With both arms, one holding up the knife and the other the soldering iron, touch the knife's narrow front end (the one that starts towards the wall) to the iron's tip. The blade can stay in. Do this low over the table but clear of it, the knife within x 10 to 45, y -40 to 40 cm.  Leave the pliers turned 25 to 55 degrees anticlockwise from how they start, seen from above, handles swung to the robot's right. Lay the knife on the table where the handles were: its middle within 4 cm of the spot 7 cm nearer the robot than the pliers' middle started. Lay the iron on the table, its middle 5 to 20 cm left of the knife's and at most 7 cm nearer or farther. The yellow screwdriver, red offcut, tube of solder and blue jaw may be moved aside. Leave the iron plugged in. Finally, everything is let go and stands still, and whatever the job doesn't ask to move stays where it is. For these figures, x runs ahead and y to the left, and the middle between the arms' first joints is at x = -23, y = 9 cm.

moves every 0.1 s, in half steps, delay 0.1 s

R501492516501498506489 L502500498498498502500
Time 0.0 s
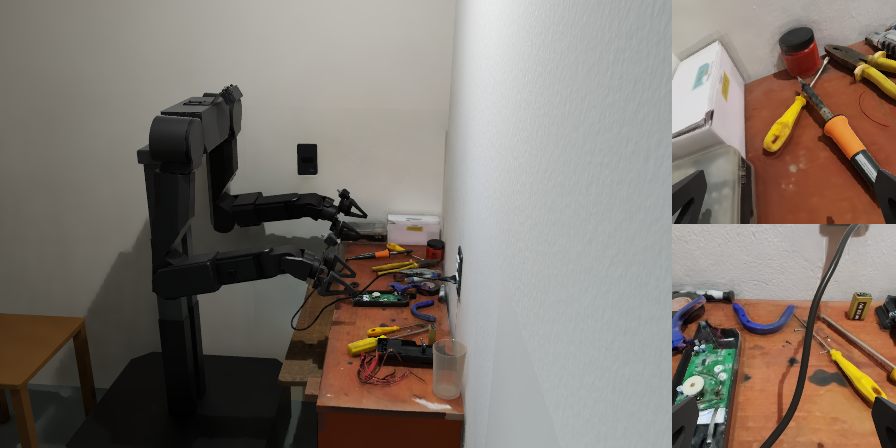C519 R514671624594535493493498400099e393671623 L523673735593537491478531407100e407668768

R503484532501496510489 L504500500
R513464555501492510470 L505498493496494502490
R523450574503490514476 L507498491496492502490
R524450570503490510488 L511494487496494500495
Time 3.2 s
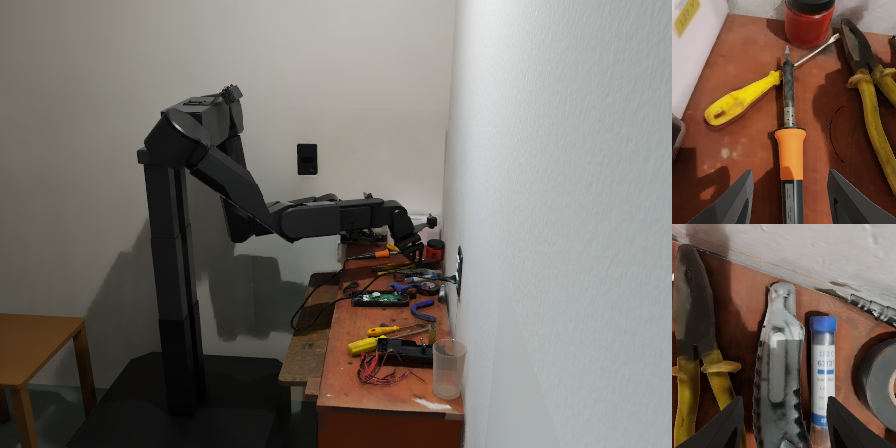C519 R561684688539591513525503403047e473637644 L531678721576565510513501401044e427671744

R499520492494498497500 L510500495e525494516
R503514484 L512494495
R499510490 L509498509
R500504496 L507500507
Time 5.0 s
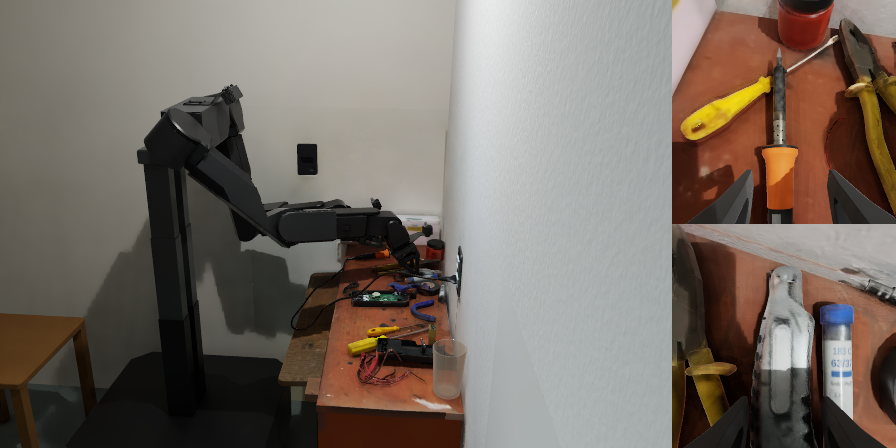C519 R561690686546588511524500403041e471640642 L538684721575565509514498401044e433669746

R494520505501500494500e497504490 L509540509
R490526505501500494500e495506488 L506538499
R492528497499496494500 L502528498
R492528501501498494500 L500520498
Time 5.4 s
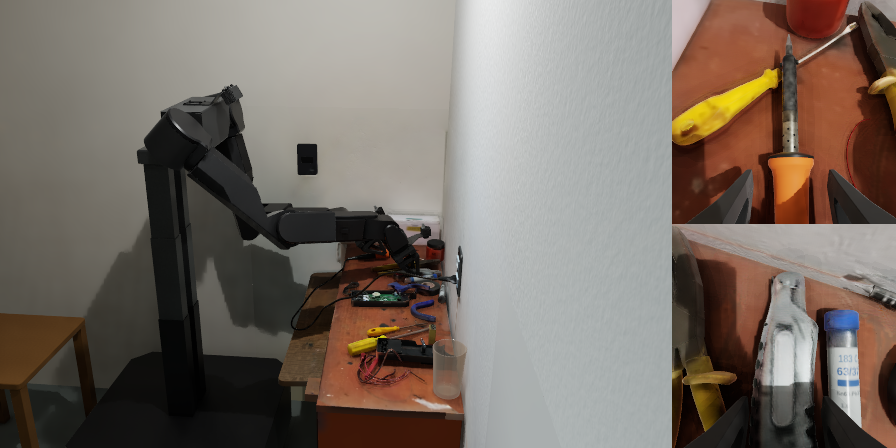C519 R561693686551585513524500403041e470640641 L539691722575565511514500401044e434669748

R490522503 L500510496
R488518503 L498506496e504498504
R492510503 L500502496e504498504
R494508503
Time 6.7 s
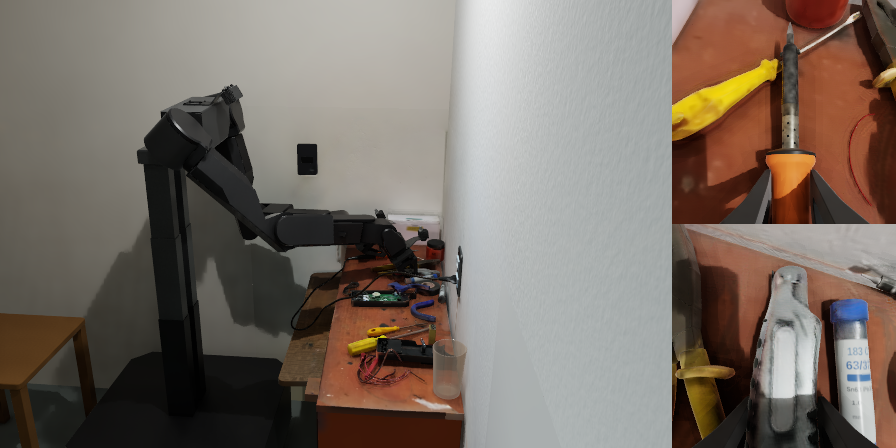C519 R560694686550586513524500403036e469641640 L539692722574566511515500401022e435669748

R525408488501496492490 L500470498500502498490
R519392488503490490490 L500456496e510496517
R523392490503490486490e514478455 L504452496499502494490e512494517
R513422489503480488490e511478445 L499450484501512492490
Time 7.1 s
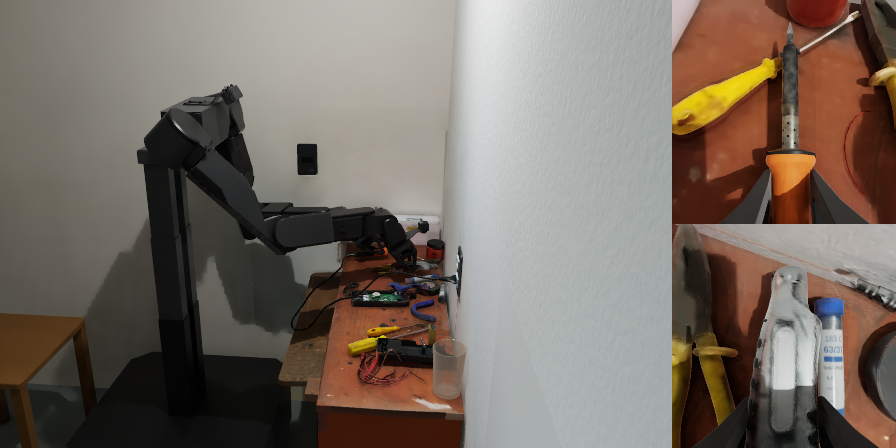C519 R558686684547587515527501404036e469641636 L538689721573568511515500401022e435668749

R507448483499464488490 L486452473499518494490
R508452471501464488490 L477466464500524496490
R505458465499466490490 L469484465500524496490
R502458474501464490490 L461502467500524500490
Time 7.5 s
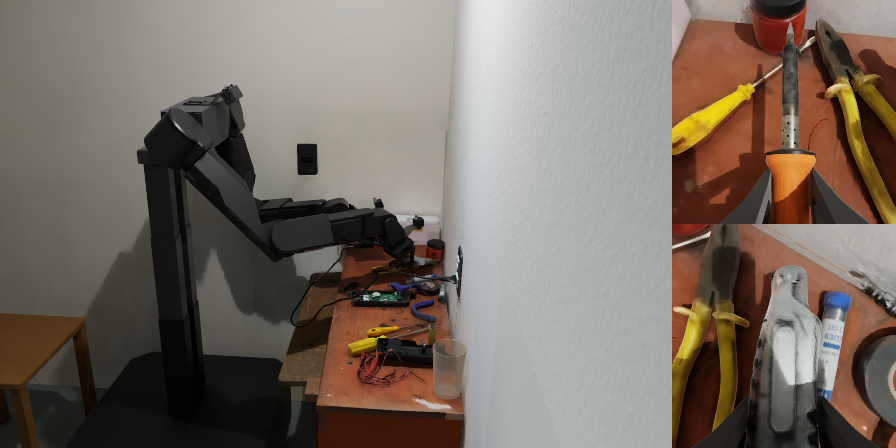C519 R554684680541587528552502415036e468640624 L537680715576565500500500400022e436668753

R502456480501464490490 L457510464500524502490
R506454477501464490490 L463502465500524500490
R510452475501464488490 L463500463498524500490
R511454471499466490490 L461500467500522500490
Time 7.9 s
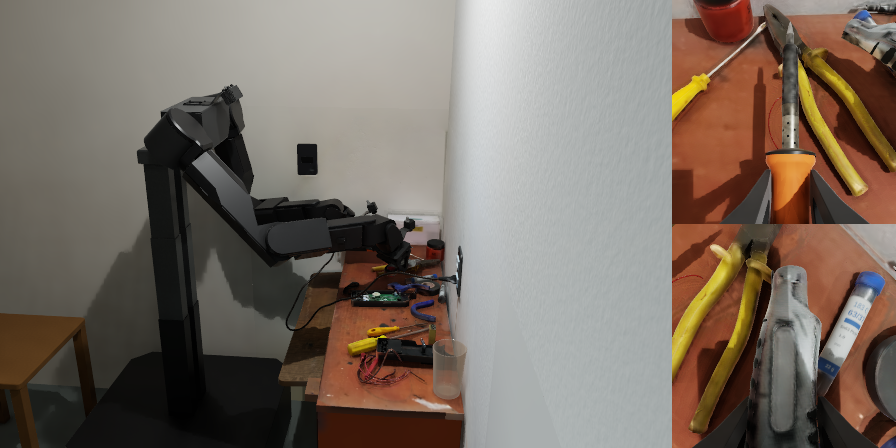C519 R549684678534586539572504431036e467638616 L532681709575566489486500401022e434668756

R509462469499468492490 L461504467500522500490
R520464474499484492490 L472504478500514500490
R518464476499484492490 L475502484500512500490
R511462483501472492490 L476502482500514500490
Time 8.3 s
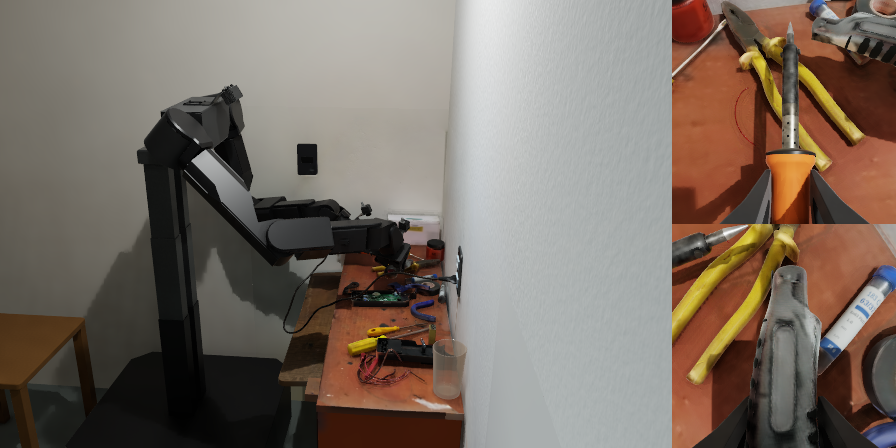C519 R545684674525585546584503447036e469634610 L527681703573566480474500403022e432668758

R516460480499480492490 L477502484498510500490
R524460476497488492490 L479504490498506500490
R517462482499484492490 L479504492500506500490
R517464484499484492490 L481504492500506502490
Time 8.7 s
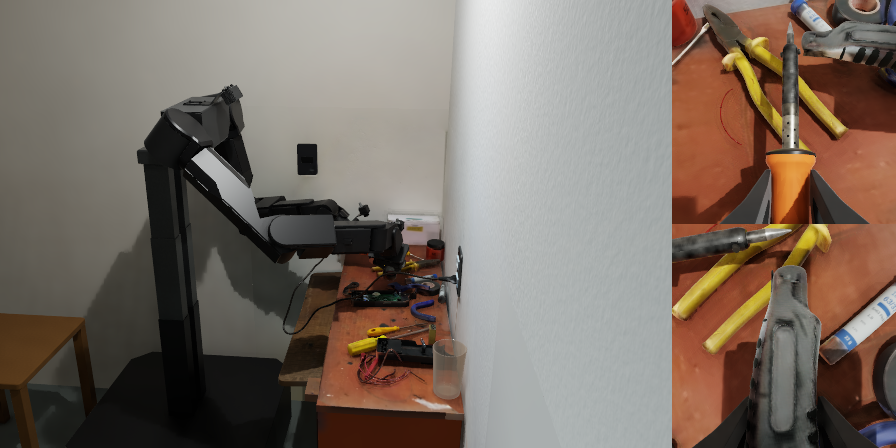C519 R543684672518585550592503461036e470630608 L526681701572565476469500405022e432668759

R521464482499486492490 L483504493498506502490
R520464480499486492490 L486502495
R520464480497486492490 L486502499
R525464484497494492490 L488502499
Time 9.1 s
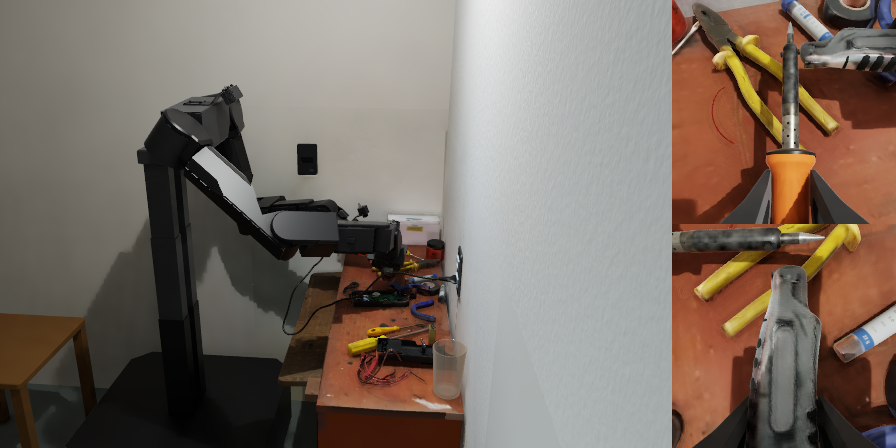C519 R540684670512584553596504472036e472627608 L525681700571566474467500406022e432668760

R529464489499500492490 L488504499
R528464496499500492490 L488504499
R528464494499500492490 L490504499
R528462496499500492490 L494502499
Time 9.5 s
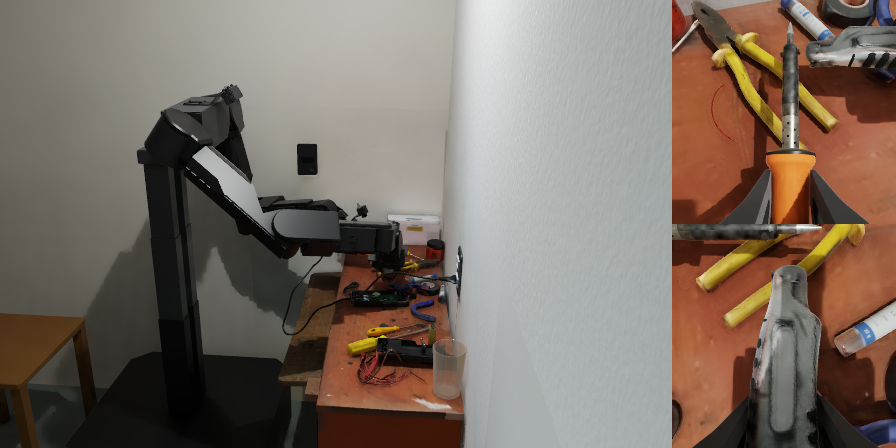C519 R540684669511584553596504474036e473626607 L524682700571566474466499406022e431668760

R528460498499500490490
R522468498499500492490
R508484499
R502494500
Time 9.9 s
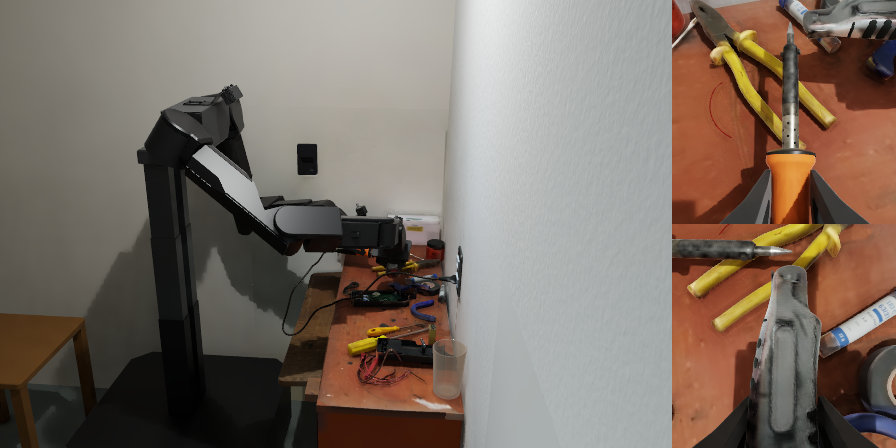C519 R543680668513584552596501473036e474624607 L524682700571566474466499406022e431668760

R500494502
hold
hold
hold
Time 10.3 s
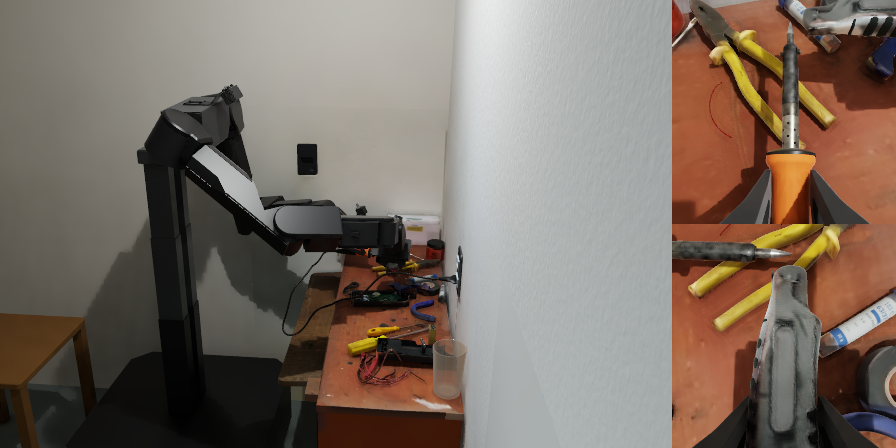C519 R543680668514584552596500474036e474624607 L524682700571566474466499406022e431668760

hold
R499500506
R499498512
R497498514
R498500518
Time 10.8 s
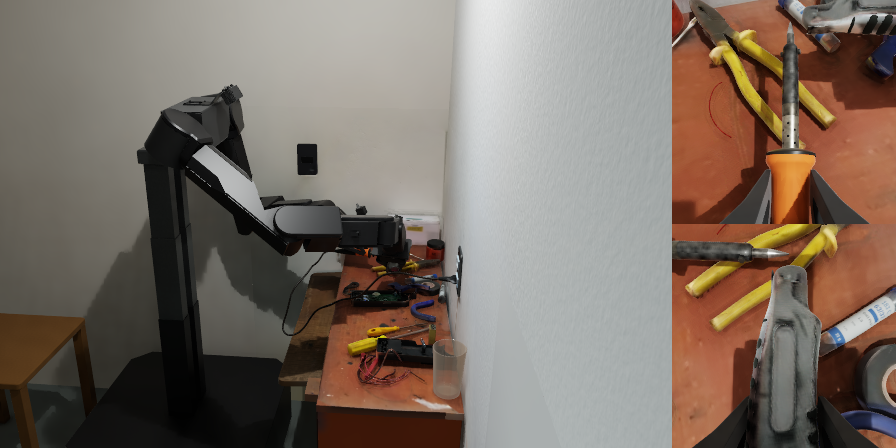C519 R544679668514585551596500473036e474624607 L523682700571566474466499406022e431668760

R500500520
R500502522
R500502528
R500500522
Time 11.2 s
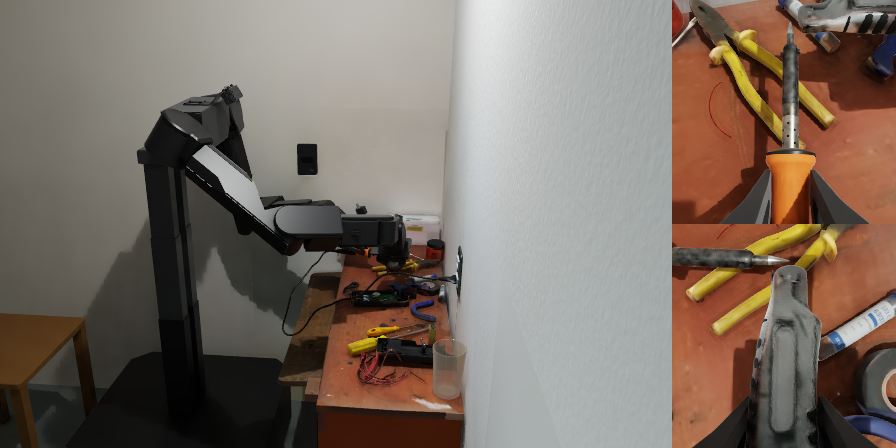C519 R544679670515585551596500473036e474624608 L523682700571566474466499406022e431668760

R501500514
R501500510
R501500510
R501498512
R501498512
R501498510
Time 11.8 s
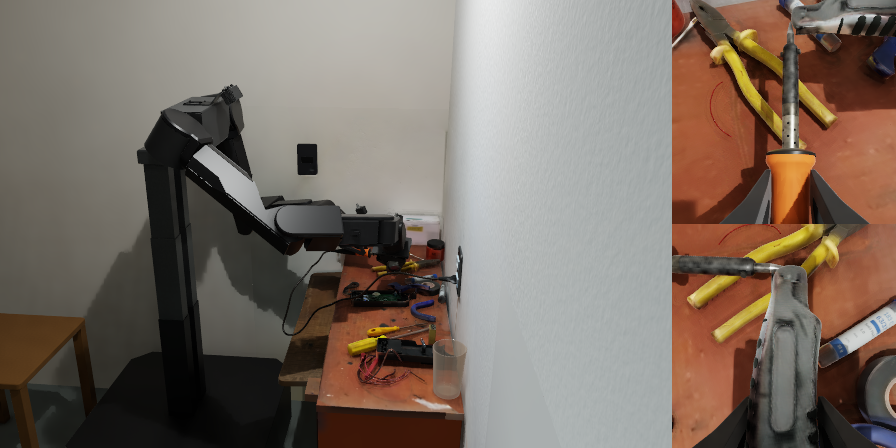C519 R544679671514585551596500473036e474624608 L524682700571566474466499406022e431668761

R499498510
R499498510
R499498508
R499498508
R499498506
R499500506
R500500504
R498498504
R498498504
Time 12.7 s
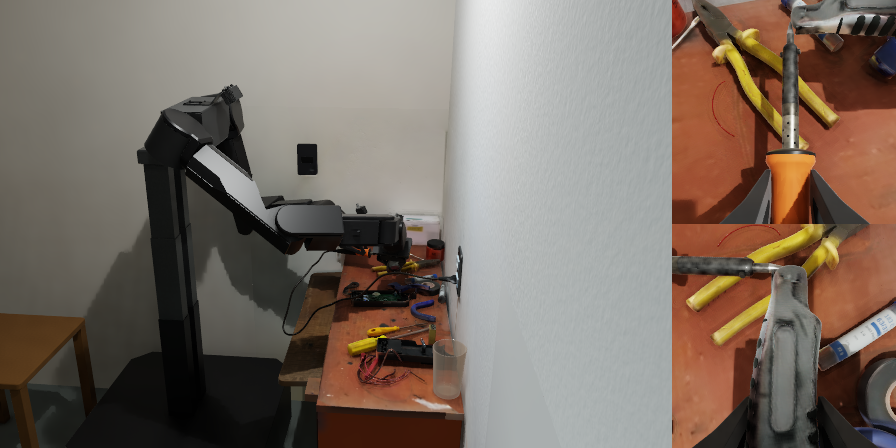C519 R544680671514585551596500473036e475624609 L524682701571566474466500406022e431668761

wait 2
R495498486 L505500506500494500490
R492498473 L511500513500490500490
R491502441500510500490 L523500528500480500490
R494510404498524502490 L532502543500470500490
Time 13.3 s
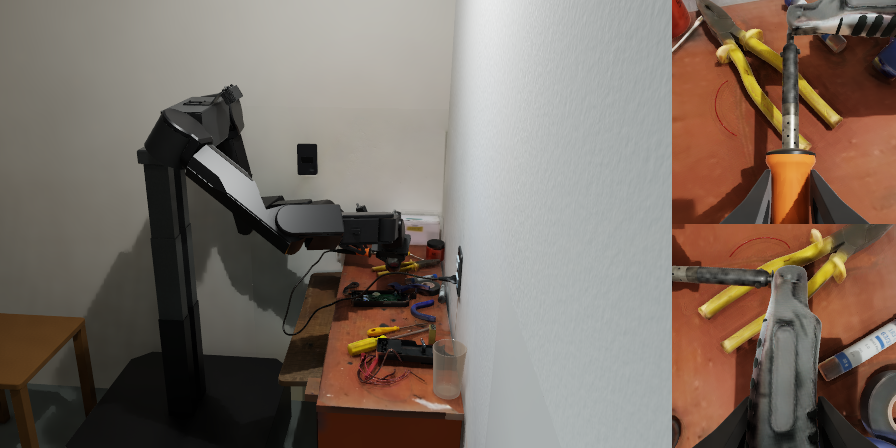C519 R544676673515583553597499475036e473625606 L525681702572565478471500404022e431668760

R493518380496534504490 L541504557500464500490
R490524386497538506490 L543502560500464500490
R488514411500534504490 L547498558500464500490
R491508418500530502490 L553492560500462498490
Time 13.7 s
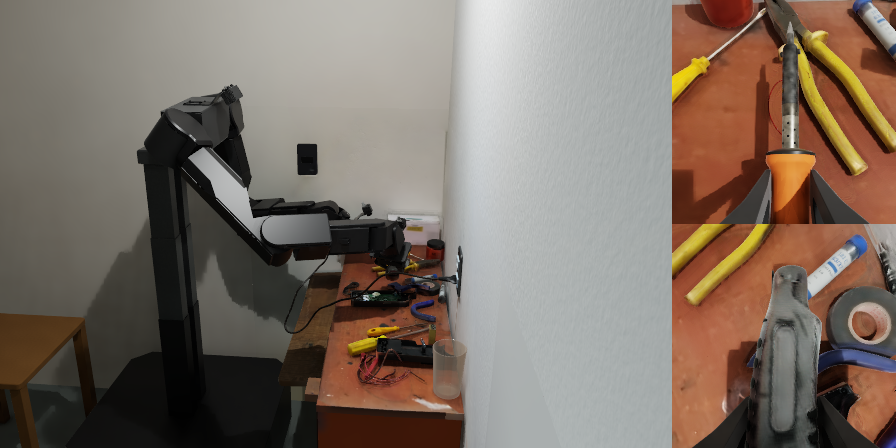C519 R544677655526584547588500453036e466628597 L530683713575566495494500400022e432669755

R492508432500522500490 L551500554498464500490
R490512437498518502490 L547508550500468500490
R490514453498512504490 L533526535502478500490
R489514467498506504490 L524540520500488500490
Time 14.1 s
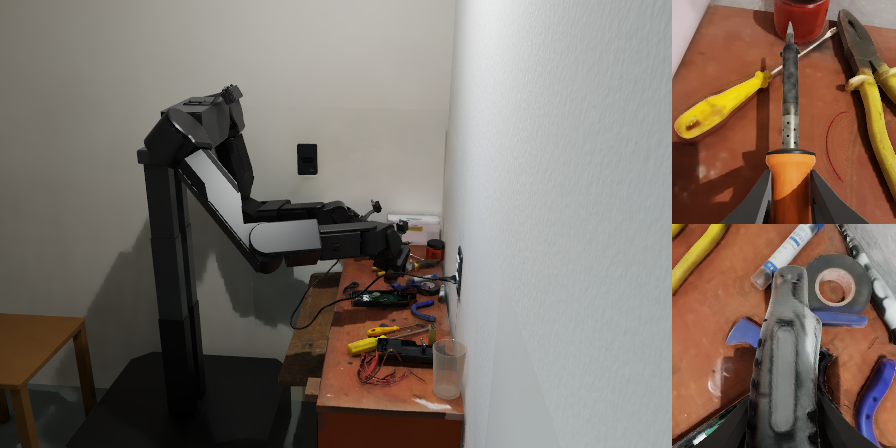C519 R544676649531584545583499444036e461630593 L538685721575565510513500401022e435668751

R492516473498506504490 L513544509498494502490
R491516471498506504490 L507538509
R491516471498504504490 L507518509
R491518471 L505508508
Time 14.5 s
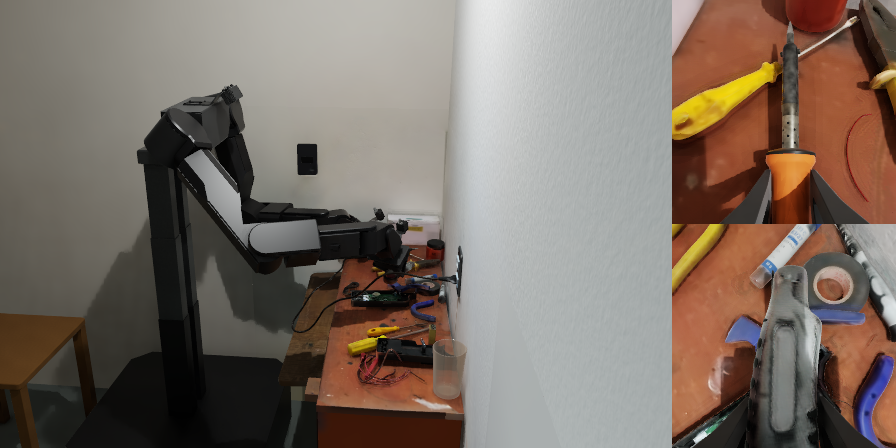C519 R544676649531584545583499444036e460630592 L539691722575565511515500401022e435668750

R494516472498506502490 L505502508
R496510482 L505500508
R497506492 L505502506500496502523
L505500506500496500523
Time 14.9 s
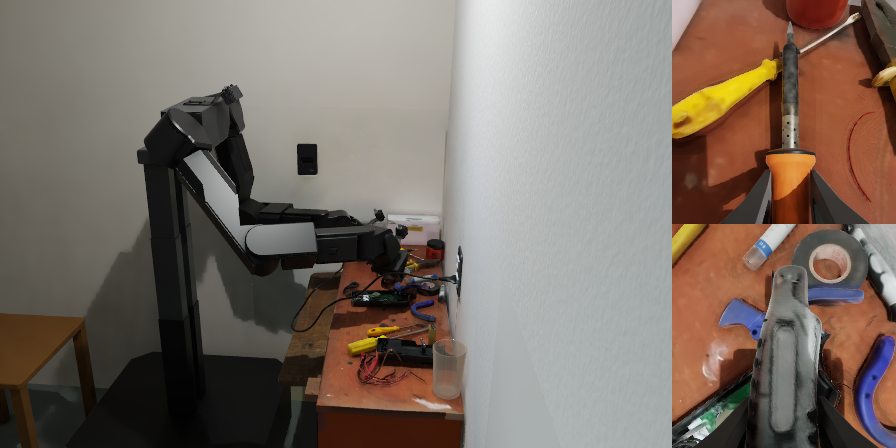C519 R543678646531584544582500442036e459631591 L539692722575566511515500401024e435668750

L504498504500498500520
L505498506
L504498504
L504498502
